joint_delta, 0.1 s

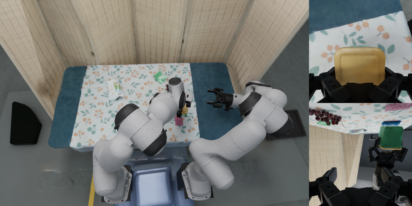R joints -59 34 17 -118 57 86 -15, 468 -365 185, 25 97 -7, -97 25 1, 85. L joints -81 25 37 -122 -45 141 48, 399 -186 115, -7 -23 -97, -96 26 1, 71. Camera -174 29 1264, 49 -2 -87, -3 -100 1

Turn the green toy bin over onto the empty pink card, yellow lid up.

R500500500500500500500501 L418547542500625500357479
